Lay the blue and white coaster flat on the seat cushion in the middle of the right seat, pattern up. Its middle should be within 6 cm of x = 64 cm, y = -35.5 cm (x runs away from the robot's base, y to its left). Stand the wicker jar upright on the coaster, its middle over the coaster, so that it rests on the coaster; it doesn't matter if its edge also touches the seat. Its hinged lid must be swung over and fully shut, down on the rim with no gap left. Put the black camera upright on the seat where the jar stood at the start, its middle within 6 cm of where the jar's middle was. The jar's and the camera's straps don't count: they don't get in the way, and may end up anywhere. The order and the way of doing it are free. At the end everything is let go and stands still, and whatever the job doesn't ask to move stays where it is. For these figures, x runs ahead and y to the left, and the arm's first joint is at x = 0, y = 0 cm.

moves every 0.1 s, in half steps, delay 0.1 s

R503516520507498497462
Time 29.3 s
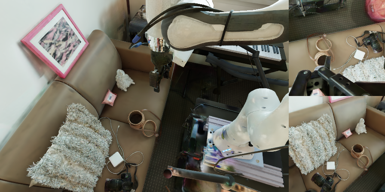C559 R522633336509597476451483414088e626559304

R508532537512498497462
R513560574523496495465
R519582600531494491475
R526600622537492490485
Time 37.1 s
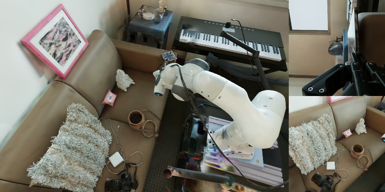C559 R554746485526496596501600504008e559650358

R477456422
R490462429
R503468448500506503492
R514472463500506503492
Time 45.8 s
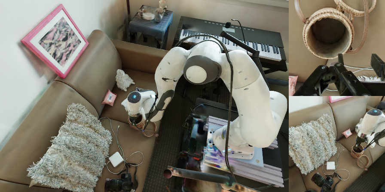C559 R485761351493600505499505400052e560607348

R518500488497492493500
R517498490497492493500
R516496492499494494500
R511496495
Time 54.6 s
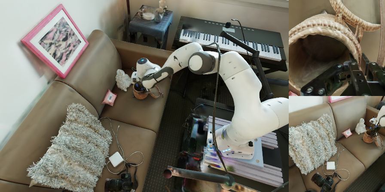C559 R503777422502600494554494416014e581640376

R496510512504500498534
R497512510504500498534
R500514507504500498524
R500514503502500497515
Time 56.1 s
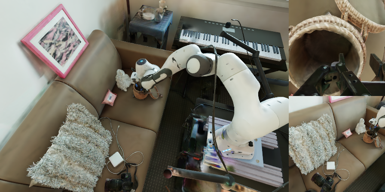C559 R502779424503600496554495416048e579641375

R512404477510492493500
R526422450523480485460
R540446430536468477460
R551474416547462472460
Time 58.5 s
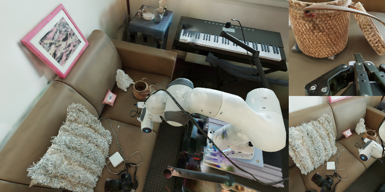C559 R513791411505542591600499495000e543652329

R510512497
R508508496
R505504496
hold
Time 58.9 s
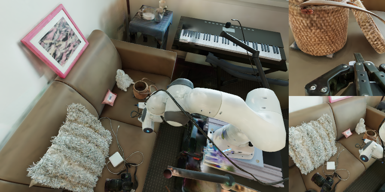C559 R514793411504542591600500496000e543653329

hold
hold
R498496499
R498496499
R497496500
R499496502
R499496502
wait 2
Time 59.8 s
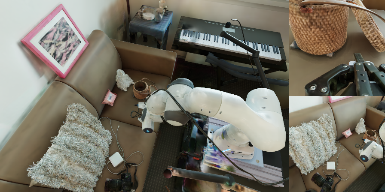C559 R514793410504543590600500496000e544653330

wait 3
R506508516504502498500
R510516537506502499500
R512524558508504499500
R513534574511504498500
R521540577512504497500
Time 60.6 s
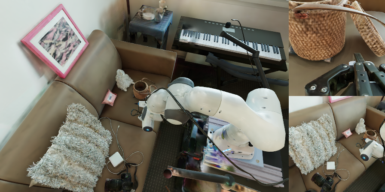C559 R515793415506541591600501493000e545655332

R527544571515502496500
R543536550515500496500
R554528531515496496500
R562512513515492496500e505526496
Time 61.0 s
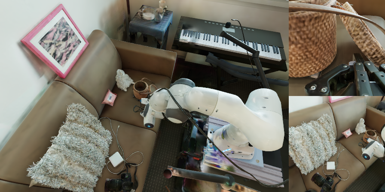C559 R522796424509537593600500490000e548661336

R566498503516490499500e499508492
R568478497517488500500
R571464494520488500500
R563444494522486501500
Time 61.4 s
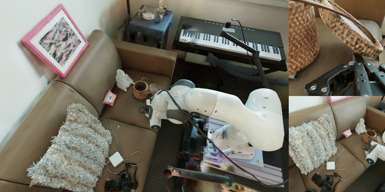C559 R533797425505529596600499495000e548663335

R555426493524484500500
R540412492524482500500
R530404492523480502500e474452464
R519398494520478502500e476442468
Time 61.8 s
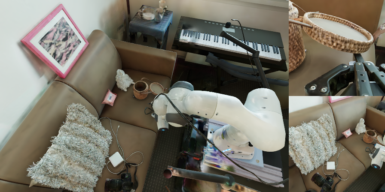C559 R540790425499520598600499501000e546661332

R515396496516478502500
R506394499512480501500
R497392498509480501500
R484392498506482502500
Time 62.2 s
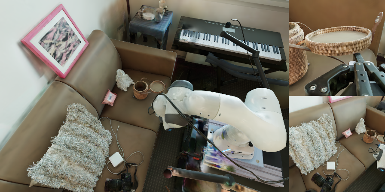C559 R542779425489512599599499511000e544655329

R475394497503482502500
R464398499502484501500
R457404501497486500500
R449414503493488500500
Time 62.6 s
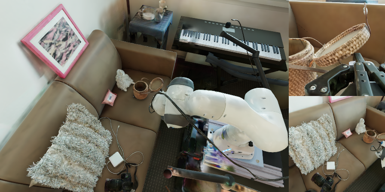C559 R538767425480511597598499520000e541645325

R443422504487490498500
R428432505481492496500
R417440506475492494500
R404456507470494491500
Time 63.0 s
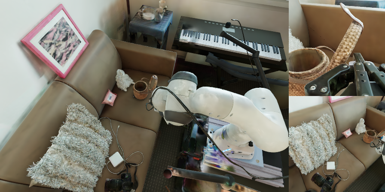C559 R529758425474517595597501526000e541634324

R400468509468494487500
R397488512464496484500
R394504520463496486500
R401526528463500486500
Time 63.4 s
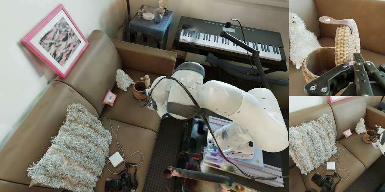C559 R512755425473537589596501528000e544623327

R405546533465502487500
R421556532471504489500
R433564528477506491500
R447570526481506492500
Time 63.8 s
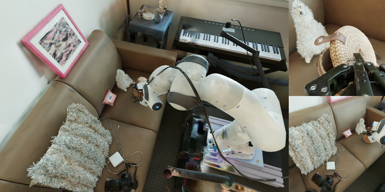C559 R502757428476551583596501527000e546622334

R455574522486504492500
R460570518487502493500
R463564518489502495500
R469550512491500496500
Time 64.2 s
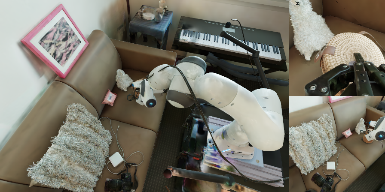C559 R498764431481557580597500523000e547629339

R474536509494500498500
R479526505
R483520500
R484518498
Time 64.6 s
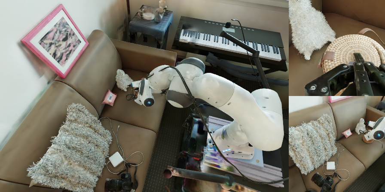C559 R496768433482559579598501522000e548633341

R485516497
R488514499
R494510501
R499506502
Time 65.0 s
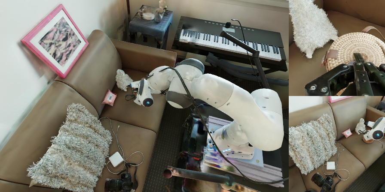C559 R495769432482560578597500522000e548634341

hold
hold
hold
hold
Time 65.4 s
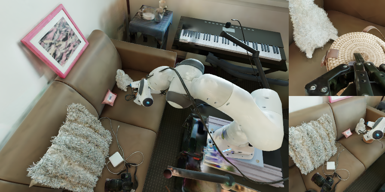C559 R494769433482560578597500523000e548635341

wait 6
R497486483
R495468467
R487446432499502504500
R485424401497506508500
R486428359490522520540
R491438328484534533540
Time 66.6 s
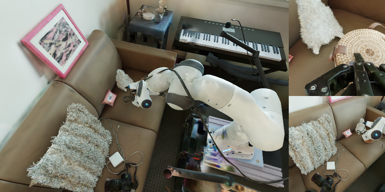C559 R490767426481561577597503522002e546632338

R498454314481544540540
R507464313480548545540
R510470318479548546540
R513470325478548548540
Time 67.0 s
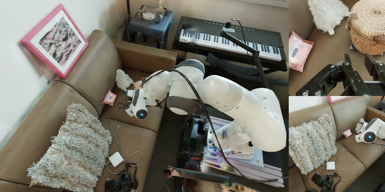C559 R484766399482567572597524502036e544623329

R512470326475548549540
R511468328473548547539
R508468328473546545529
R505468329472544542520
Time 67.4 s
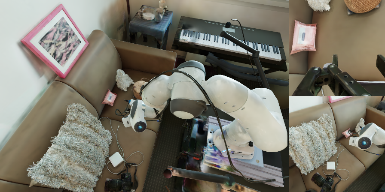C559 R480768369479575563584546472078e544617322

R503468327472544536510
R505470329472544532500
R505472329470542525500
R504474330470542521500
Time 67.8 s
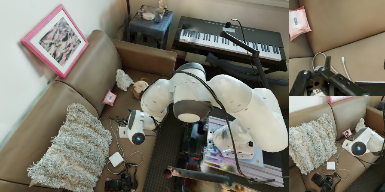C559 R476768342478582552567552446088e544614318

R505476331469540512500
R504478330470540508500
R501480331472540502500
R497484333472542497500
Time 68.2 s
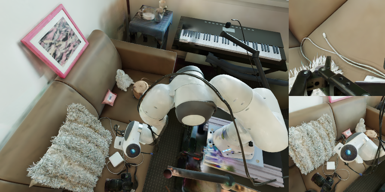C559 R474768318482590540553543427088e544614315

R495490336475542494500
R495500336475542490500
R495508336475542490500
R493514335477542488500e484548457
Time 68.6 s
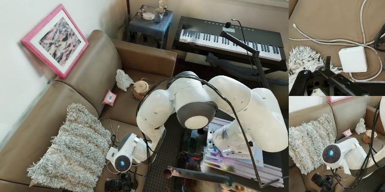C559 R470766291491596526535528411088e543616311

R493516335479544492500e484552447
R491516334482546494500
R494514343487542498500
R498512358490538500500
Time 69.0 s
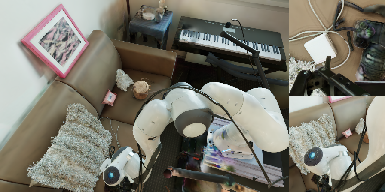C559 R466768265497599511514511402088e540624306

R503510394496530502500
R507506421499522502500
R513504455503514500500
R515500476504508498500
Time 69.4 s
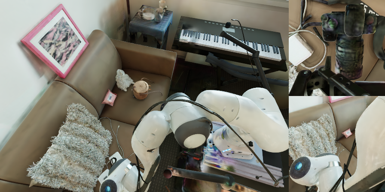C559 R463770249496600505500505400088e539629299

R518498488505504496500
R520496492505502496500
R523496492505500496500
R526496491505500496500
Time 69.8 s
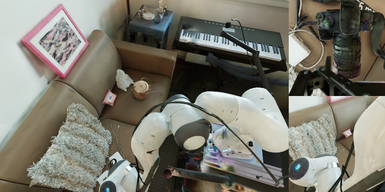C559 R462770248495600505497504400088e539631298

R526496491505500496500
R523496495507500497500
R517494500507500497500
R511492505
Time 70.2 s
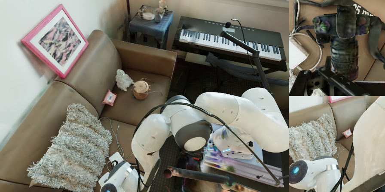C559 R464771246497600505497505400088e539631298

R503490510
R499490512
R499492512
R499494509
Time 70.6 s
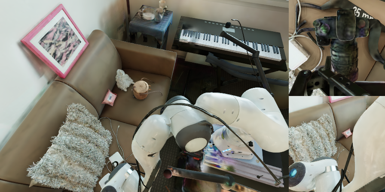C559 R465770246497600507497507400088e540630297

R500498507
hold
hold
hold
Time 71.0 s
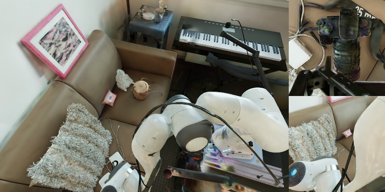C559 R465769247497600508497508400088e540629297

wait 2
R498502496
R498502496
R498502496
R498502496
R498502496
R509522501498498499470
R518540506498498496470
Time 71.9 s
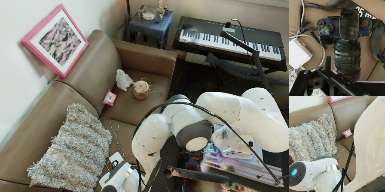C559 R466769248497600508497508400086e540629297

R526562511498498496473
R531580515496496495484
R525576510496498495493
R515566506
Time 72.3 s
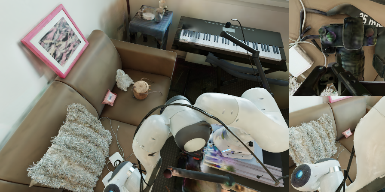C559 R470776250499600509498509400057e539632297

R501554498
R490546497
R484544496
R484546496
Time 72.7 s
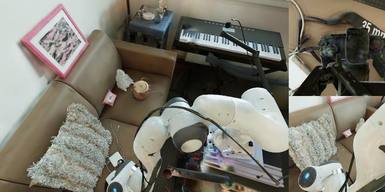C559 R473783251502600508497508400058e539636298

R484538496
R485530494
R483522493498494503500
R483516493498494503500
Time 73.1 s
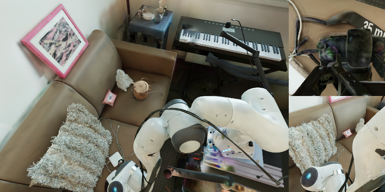C559 R473786251502600507497508400058e539640298

R487514493
R492510497
R497506498
hold
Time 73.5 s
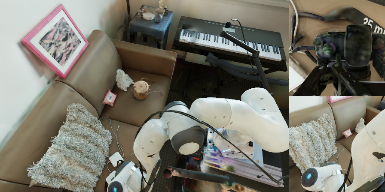C559 R471788250500600507499507400058e539642297

hold
hold
hold
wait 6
R502498501501500498460
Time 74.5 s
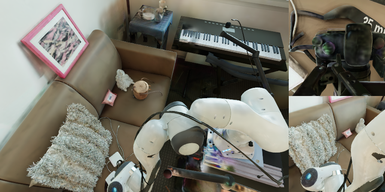C559 R471788250500600507499507400058e539642297

R502498501501500498460
R503498500501500498460
R508504499501500498460
R516512499500500497460
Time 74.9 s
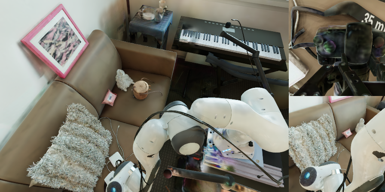C559 R469786250499600507499507400040e539641297

R516510499500502497460
R516510499500502497460
R516510499
R516510499
R516510499
R516490499
R516472499
R516452502
R516432504
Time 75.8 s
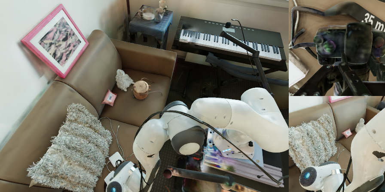C559 R469786250499600507499507400040e539641297

R514410515
R505390523
R500372544
R501362560
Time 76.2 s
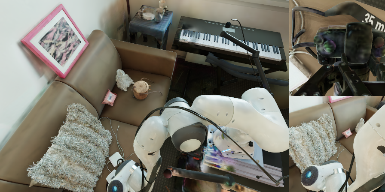C559 R473783252501600507500507400040e539636299

R501372560
R506384553
R504408532
R501428513
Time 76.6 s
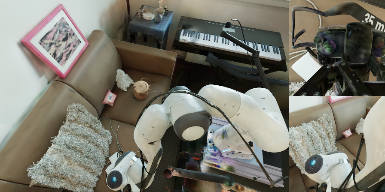C559 R473773261502600507497507400040e540626305

R497440498
R491446491
R486446492
R481444496
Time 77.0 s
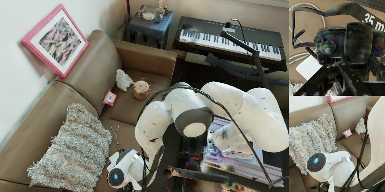C559 R476771262503600507498507400040e541622307

R480448498
R485458504
R493474507
R501492506
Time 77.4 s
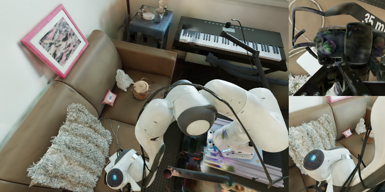C559 R473764261500600506498506400040e542619307

R505504504
R504510501
R501510498
R495508496
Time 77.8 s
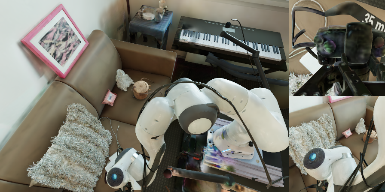C559 R474763262500600507499507400040e542617307

R494506495
R494506495
R494506495
R494506495
R492506497
R492504497
R494502498
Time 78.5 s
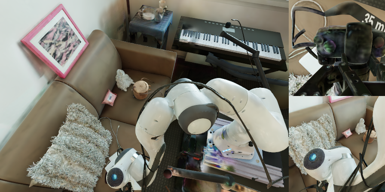C559 R474764262500600507498507400040e542618307

hold
hold
hold
hold
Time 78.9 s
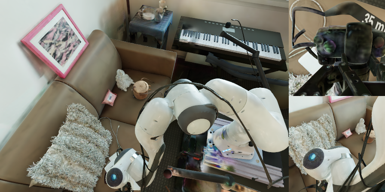C559 R473764261500600507498507400040e542618308

hold
R505502523500504500490
R510504544501508498490
R518506584501518498490
R525510619500526500490
R536510645500532500490
R543506656499536502490
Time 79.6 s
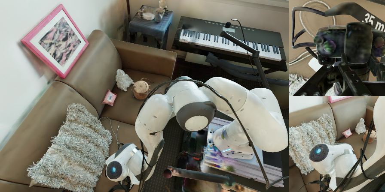C559 R473766272502600508492508401040e542618312

R547500657500538503490
R548492653500538503490
R547488647500538503490
R548488643499538504490e528454547
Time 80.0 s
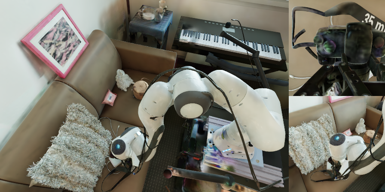C559 R477770296504600508475508404040e544617322

R548488643499538504490e527458544
R549490641500538503490
R549490641500536503490
R549490641500536503490
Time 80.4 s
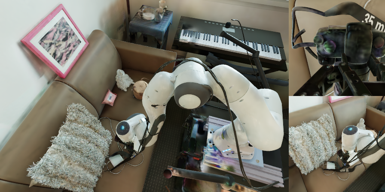C559 R482772319505600508458509410040e547616330

R548492643498536503490
R548492643498536503490
R544496640498536503490
R542500636498534503490
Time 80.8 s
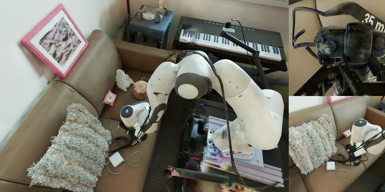C559 R487773342506600507442510419040e551615339

R532516607499526504490e518510537
R522530580499520504490e507524525
R510550541500512503490
R501564516499506504490
